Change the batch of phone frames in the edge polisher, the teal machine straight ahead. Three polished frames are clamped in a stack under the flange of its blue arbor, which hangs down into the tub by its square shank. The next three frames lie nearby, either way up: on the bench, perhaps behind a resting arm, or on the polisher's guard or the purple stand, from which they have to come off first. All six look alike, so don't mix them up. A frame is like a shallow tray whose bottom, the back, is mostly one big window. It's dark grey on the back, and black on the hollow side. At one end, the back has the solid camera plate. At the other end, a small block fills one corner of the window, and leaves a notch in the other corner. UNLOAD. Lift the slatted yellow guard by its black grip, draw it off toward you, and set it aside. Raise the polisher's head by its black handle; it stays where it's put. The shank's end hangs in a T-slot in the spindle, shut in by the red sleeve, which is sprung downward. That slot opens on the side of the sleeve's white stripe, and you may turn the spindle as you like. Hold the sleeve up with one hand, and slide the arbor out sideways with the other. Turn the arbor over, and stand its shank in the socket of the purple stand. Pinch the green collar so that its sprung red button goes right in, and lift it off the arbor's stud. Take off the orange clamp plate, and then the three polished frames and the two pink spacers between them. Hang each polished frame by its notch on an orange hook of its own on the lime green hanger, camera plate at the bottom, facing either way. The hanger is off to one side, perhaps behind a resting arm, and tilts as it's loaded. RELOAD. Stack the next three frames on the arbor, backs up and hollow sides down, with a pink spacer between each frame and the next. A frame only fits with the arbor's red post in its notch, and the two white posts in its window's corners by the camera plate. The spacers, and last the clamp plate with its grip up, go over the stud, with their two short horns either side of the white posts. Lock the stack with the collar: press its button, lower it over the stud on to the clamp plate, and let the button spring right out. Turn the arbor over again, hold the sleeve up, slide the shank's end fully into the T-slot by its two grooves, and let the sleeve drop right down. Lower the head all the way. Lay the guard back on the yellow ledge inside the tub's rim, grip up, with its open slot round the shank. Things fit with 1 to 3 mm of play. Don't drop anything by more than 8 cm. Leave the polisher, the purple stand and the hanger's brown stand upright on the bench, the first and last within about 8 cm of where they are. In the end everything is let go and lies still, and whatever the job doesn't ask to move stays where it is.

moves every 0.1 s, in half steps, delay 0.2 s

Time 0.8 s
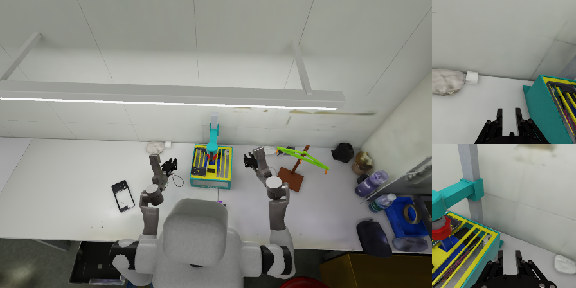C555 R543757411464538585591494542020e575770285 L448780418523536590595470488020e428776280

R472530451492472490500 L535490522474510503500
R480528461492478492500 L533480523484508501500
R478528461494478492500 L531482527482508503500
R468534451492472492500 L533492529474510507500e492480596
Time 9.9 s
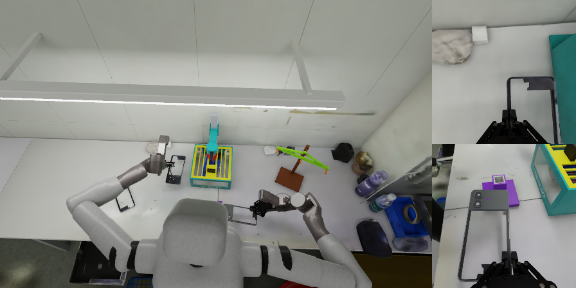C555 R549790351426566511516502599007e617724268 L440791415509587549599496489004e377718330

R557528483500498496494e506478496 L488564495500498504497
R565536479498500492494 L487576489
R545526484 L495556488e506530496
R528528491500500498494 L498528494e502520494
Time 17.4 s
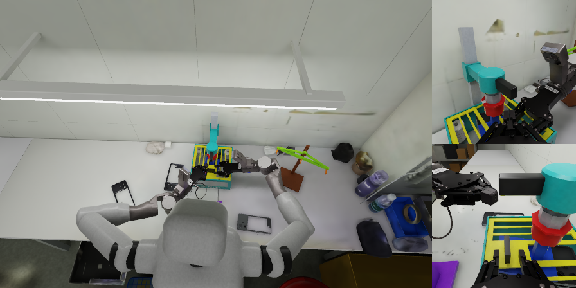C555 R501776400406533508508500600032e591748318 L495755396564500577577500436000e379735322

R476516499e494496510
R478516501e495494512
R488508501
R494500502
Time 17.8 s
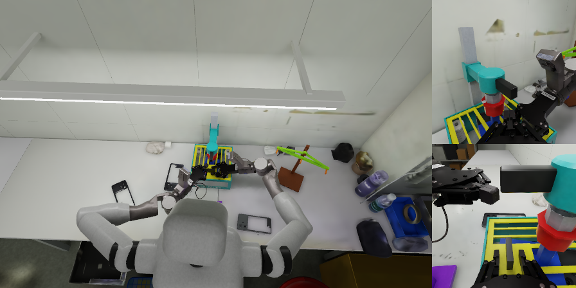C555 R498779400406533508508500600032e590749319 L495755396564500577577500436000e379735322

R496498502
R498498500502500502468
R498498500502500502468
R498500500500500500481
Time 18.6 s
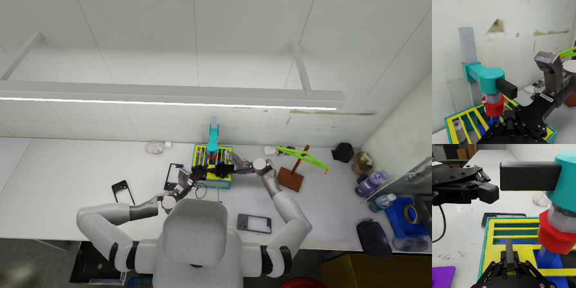C555 R497780400406533507508500600010e589748320 L495755396564500577577500436000e379735322

R500466500
R500470502
R500484502
R502496502
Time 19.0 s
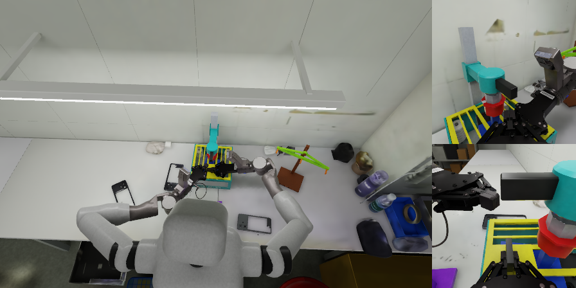C555 R496776400406533508508500600010e590748320 L495755396564500577577500436000e379735322

R502496502
R500496502
hold
hold
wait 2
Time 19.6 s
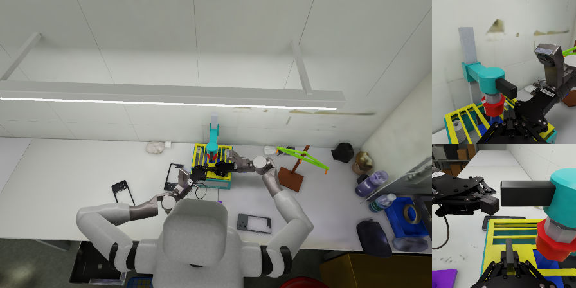C555 R497775400406533508508500600010e591747319 L495755396564500577577500436000e379735322

R499500470
R495500440
R494506420
R495506442
R497506442
R495504434
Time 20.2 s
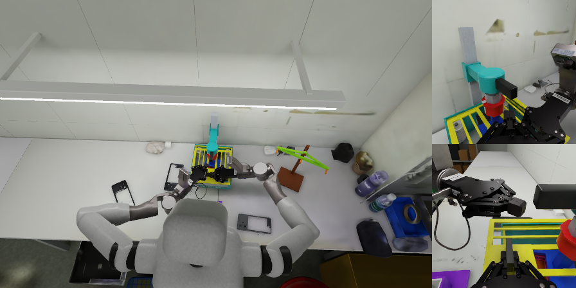C555 R496775390406533508508500600010e596748312 L495755396564500577577500436000e379735322

R494506420
R495506442
R503506444500498500491
R511502435502498502491
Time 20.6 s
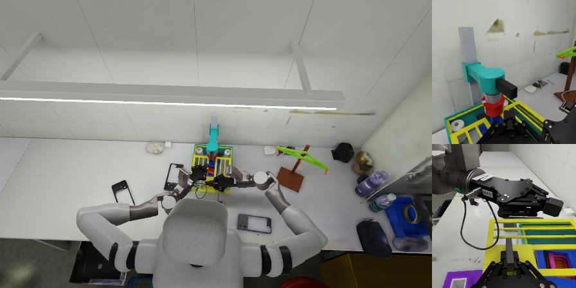C555 R495775378406533508508500600010e601746304 L495755396564500577577500436000e379735322

R513504423502498502491
R538504448508496504491
R561502473512494505491
R576506491512496505491
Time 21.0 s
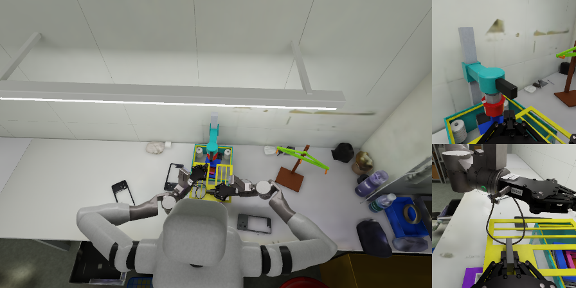C555 R498774365405529507505495600010e608742295 L495755396564500577577500436000e379735322

R554508494508496504491e511488475
R554510496506498502491e509490480
R564504493510496506491
R576508493510496504491
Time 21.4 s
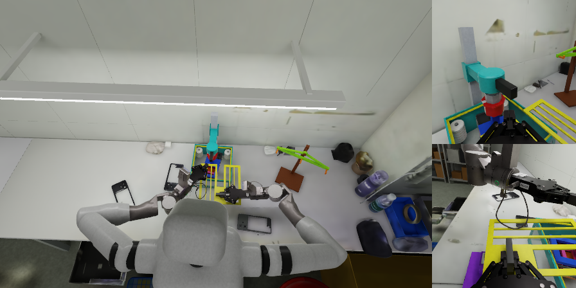C555 R509774364404526506503488599010e611738291 L495755396564500577577500436000e379735322

R554510496506500502491
R552512498506500502491
R564512495508498502491
R576516499508500502491
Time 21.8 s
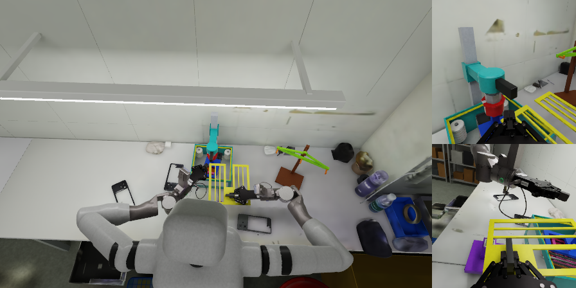C555 R521774362403522505501480598010e613734288 L495755396564500577577500436000e379735322

R552512498
R550518498
R562520499502502500491
R574526503
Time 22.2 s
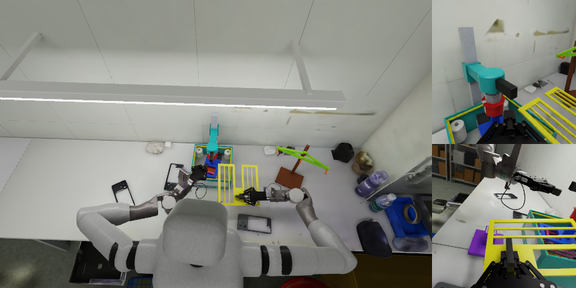C555 R533776362402520505500476597010e614732286 L495755396564500577577500436000e379735322

R550520500
R544528504496506494491e506486506 L513500515
R552540508492510492491e504486508 L525498529
R563546511488512491491 L530494539
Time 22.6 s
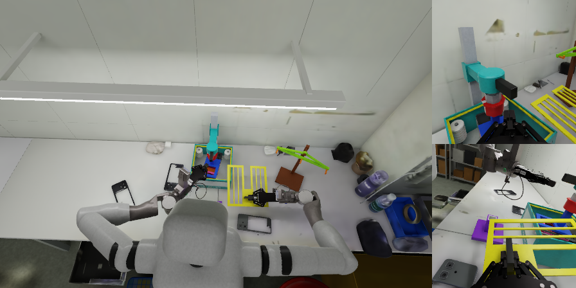C555 R544779362402520507502475597010e615732286 L495755397564501577577500436000e379736323

R540530506492506494491 L519492527
R518542509484506493491 L511476520
R509562516471510489491 L511460518
R504544510480508493491 L509462514
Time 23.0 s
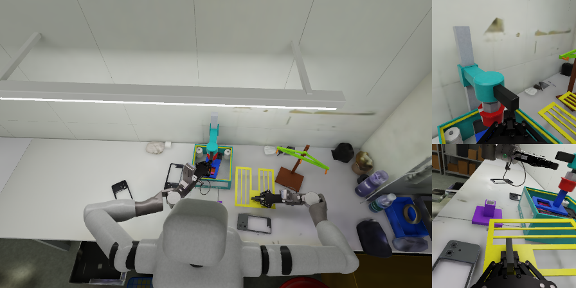C555 R554787364404526511506482598010e615731287 L500755402564501577577500436000e383737327

R496542506490502498491e489516525 L506458506
R492562504488498499491e480530535 L504444504
R486576505486496499491 L502430504506500496500
R490546506492498500491 L502442504506500496500
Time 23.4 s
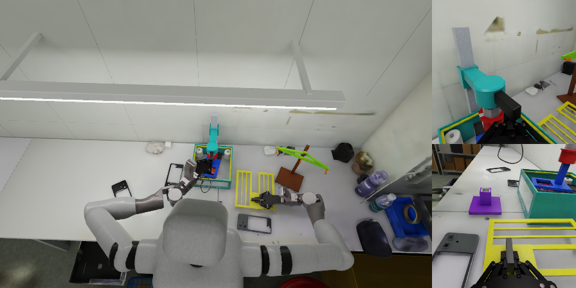C555 R554800366406532510509496600010e612735291 L501751404564504577577500436000e384736328

R494516502 L502434502506500496500
Re506488508 L500424502506500496500
Re506484508 L500406502508500496500e494488502
R502504498 L500408502508500496500e496490502
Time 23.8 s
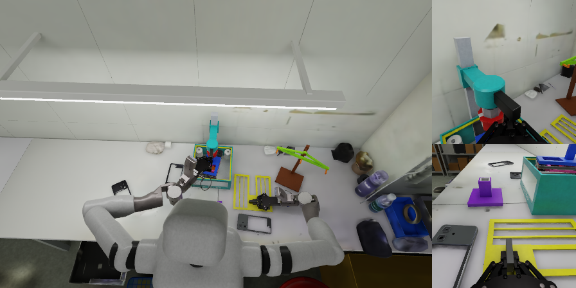C555 R553805366406532508508499600010e609740295 L501745404564504577577499436000e383734329

L500432502506500496500
L500440502506500496500
L500440502506500496500
Re506484508 L500432502508500496500
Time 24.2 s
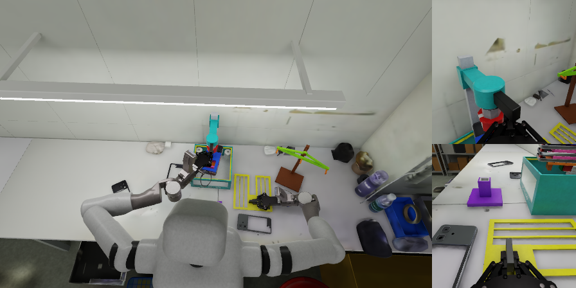C555 R553805366406532508508499600010e610738296 L501735404564504577577499436000e383732330

Re506482510 L498444502506500498500
L498460502506500498500
L498470502506500496500
L498482502506500496500
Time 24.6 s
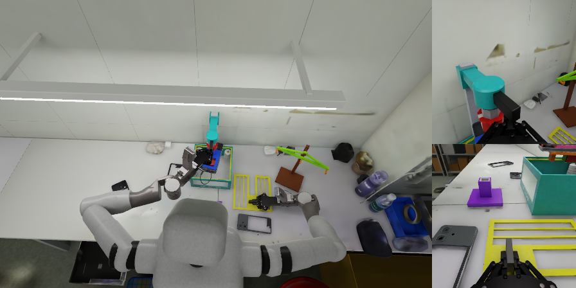C555 R553805366406532507508499600010e610737297 L502729404564504577577499436000e382730330

L498490502506500498500
L498498502
L498504502
L498508502
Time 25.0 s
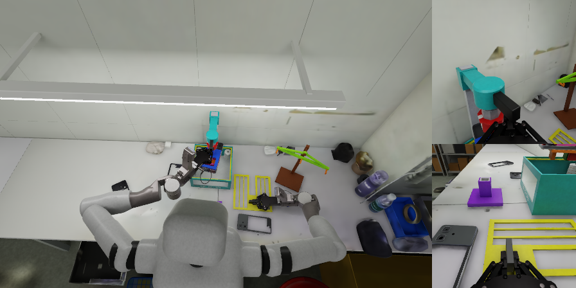C555 R553805366406532507508499600010e611736298 L502728404564501577577500436000e382730330

Re504486506 L498514500
Re506486508 L500514500
L500508500
hold
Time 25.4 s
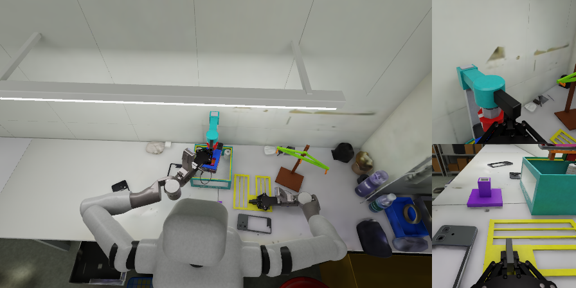C555 R553805366406532508508499600010e611735298 L501730404564500577577500436000e382731330

hold
hold
hold
hold
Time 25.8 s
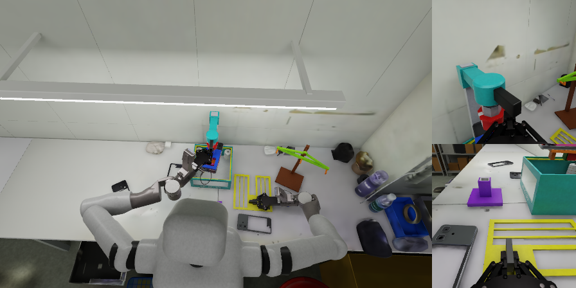C555 R553805366406532508508499600010e611735299 L501730404564501577577500436000e382731330

hold
R500500500500500500514 L479506479498500498500
R502500500500500500506 L458514458496500496500
L448520452494500496500
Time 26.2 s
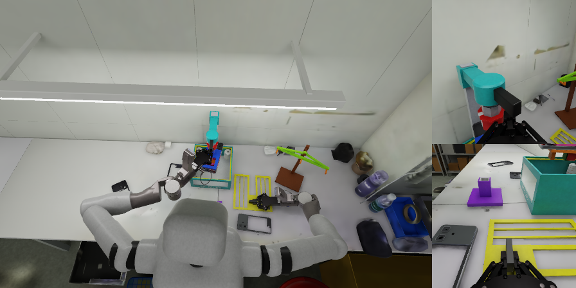C555 R553805366406532508508499600011e611735299 L501730403564500577577500436000e381731329

R504494502500502500515 L459536480482504491500
R504494502500502500516 L470548509471508483500
R504466506500502502511 L473544525471506481540
R500438510502504502500e523456487 L475538525475504483540
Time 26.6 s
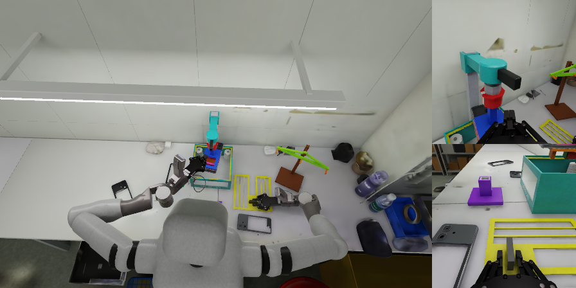C555 R554805366406533508508500600026e612734298 L494735397567504574574488434000e374729321

R503434512504506502500e523452485 L481528521481504489540
R481448521504512504500 L483526517483504489540
R460456534506518506500 L485522515481504487528
R450454534508518508500 L485526517479504489515
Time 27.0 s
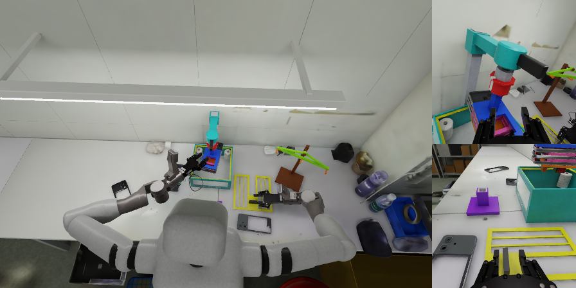C555 R554796368406531513513499599032e615727296 L491743400571508570568468434049e372728317

R467468522504512506500 L487516513488502493500
R467468520504514506538 L486514511488502493500e498508490
R459460530506520506538 L488518511483504489500
R449454528506520508526 L487522515481502487500
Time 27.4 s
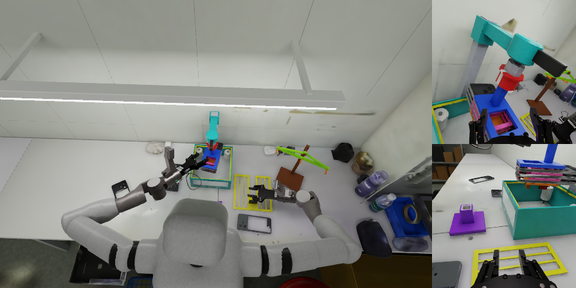C555 R546787376408526528527495596044e617724293 L489747402575511565562453436070e371728316

R465466520504512506507 L488516511488502493500
R465466518502512506500 L490514508488504493500
R461456530504520506500 L490514508483504489500
R451448528506520508500 L486520511481504487500
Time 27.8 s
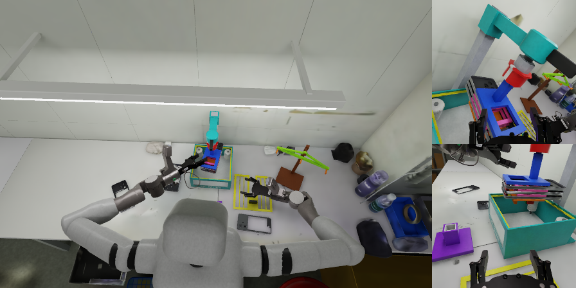C555 R538780382411522540540493592070e618722291 L488750403578512561555442440070e371729315

R465464516504512506500 L490514508488502491500
R465464516504512506500 L488514511488502493500
R461456528504518506500 L492512506483506489500
R451446528504520508500 L492516508481504487500
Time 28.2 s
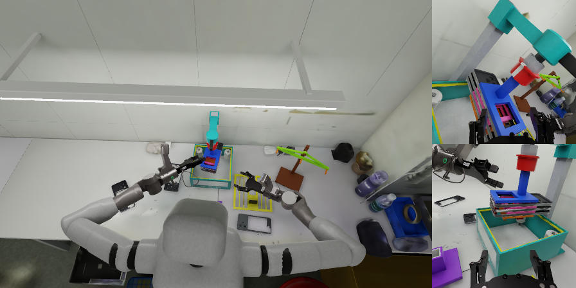C555 R531772387416517552551492585070e618721291 L487753404581512557548431446070e371729315

R463460518504512506500 L494512508488502491500
R463458518504512506500 L496512506488504491500
R461452530504520508500 L494512506483506489500
R449440528506520510500 L492514508481506487500
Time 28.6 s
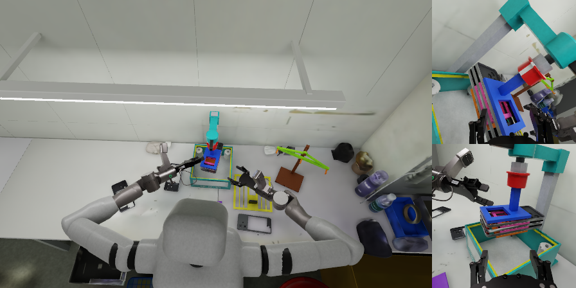C555 R525765392422513561561492579070e617722292 L486755405584511554541423452070e372730315

R463458518504512508500 L494508508488502491500
R463456518502512508500 L496510506488502491500
R461450530502518508500 L498512504483506489500
R449436530505518512500 L494516506481506487500
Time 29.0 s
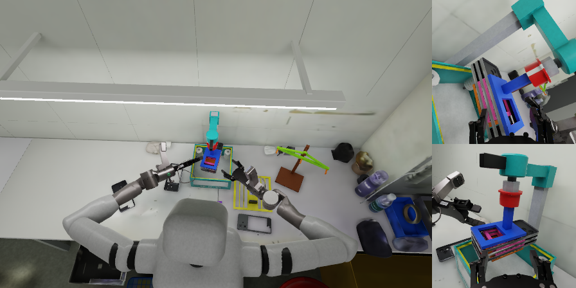C555 R518757397431508572571493570070e616726295 L485757406586510549533415460070e373731316

R463454520504512508500e479538521 L494508508488504491500
R465458518502512508500e475540521 L494508506488504493500
R469464523500516508500 L496508506486504491500
R465460520502512510500 L496506508488502491500
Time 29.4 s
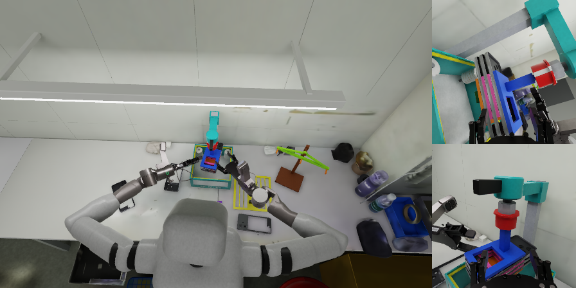C555 R511748403440503580580495560070e612732300 L485760406589509544524408469070e374732317

R473464517502510508500 L498504506490502492500
R477470515502508506500 L498504504492502494500
R480474511502506504500 L498502504496502496500e506514498
R490484506 L496508506488504491500e512520501
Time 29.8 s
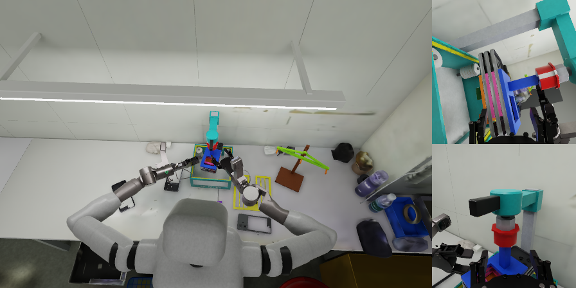C555 R506742407448500585585499552070e607738305 L484761407591507542518404477070e375733318

R496490502 L496514508479506485500
R500494500 L494516508479506487500
R500494500 L496512508481506487500
R500496500 L496512508481506487500
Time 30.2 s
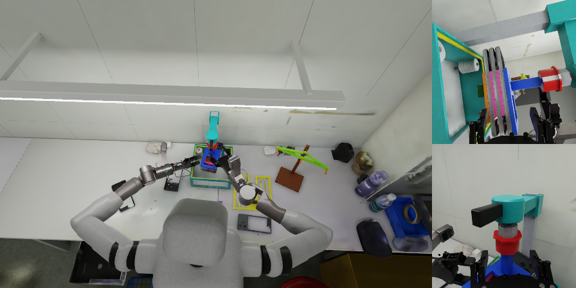C555 R504740408449499586586500551070e605740307 L484764408593504537509401488070e377737319

L496514510481506487500
L496508508488502491500e516526499
L498502506e510520494
hold
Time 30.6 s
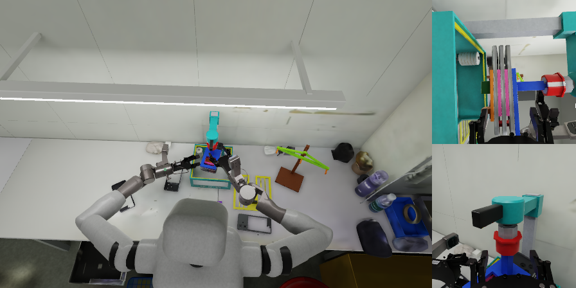C555 R504740408449499586586500551070e605740307 L484766409595500533500400500070e380739321

hold
hold
R485498525
R472500543
R472498541
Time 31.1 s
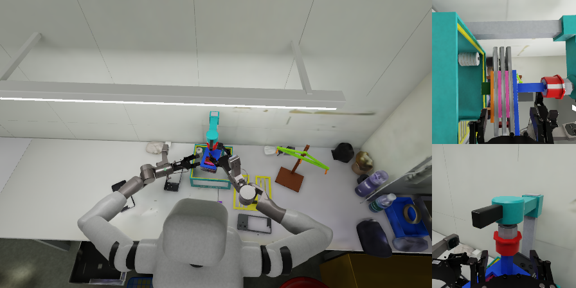C555 R504740409449499586586500551070e604740308 L484766409594499533499400500070e381741320

R477500533
R481502529
R487504521
R492504510500500500460
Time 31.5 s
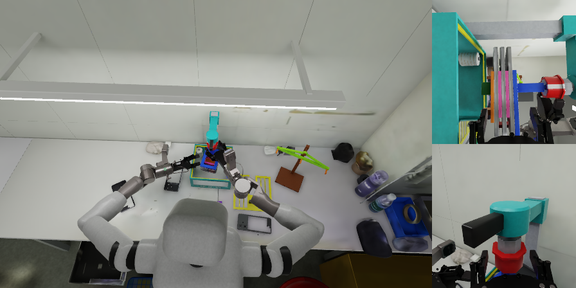C555 R499739417450499586586500550070e599743313 L484766409594500533499400501070e381741320

R496504502500500500460
R498504500500500500460
R500504500500500500460
R500504500500500500460
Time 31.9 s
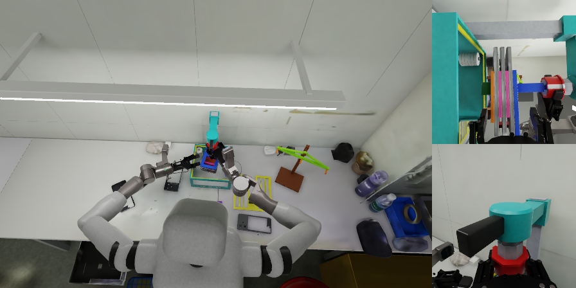C555 R498739419450498586586500550046e597744315 L484766409594500533499400501070e381741320

R500504500498500500460
R498504498498484500490
R498502498500470500490
R498502498500466500490
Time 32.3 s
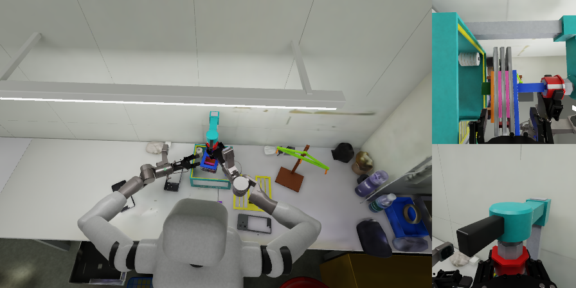C555 R498739418448498585585500552046e598743315 L484766409594500533499400501070e381741320

R498500498500466500490
R498500498500464498490
R498500498500464498490
R500480500500480500490e500496506
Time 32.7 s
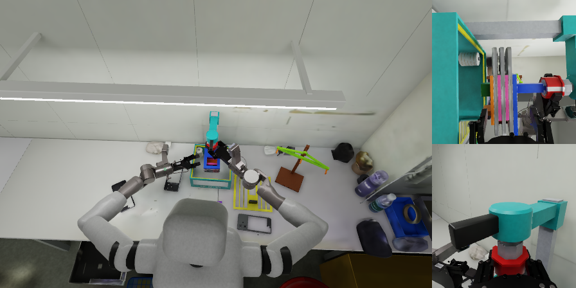C555 R497740418429498570570500571046e601739314 L483766409594500533499400501070e381741320

R500458500e500496502
R500466500
R500482500
R500492500
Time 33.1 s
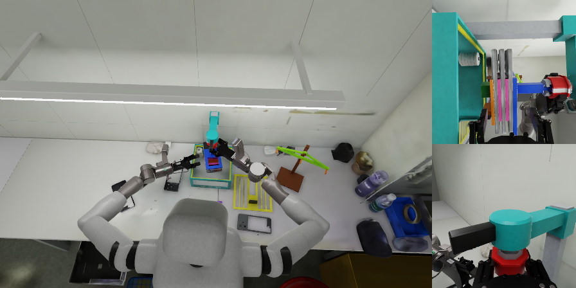C555 R497736418421499561561500579046e602737315 L483766409594500533499400501070e381741320

R500492500
R500492500
R500492500
R500494500
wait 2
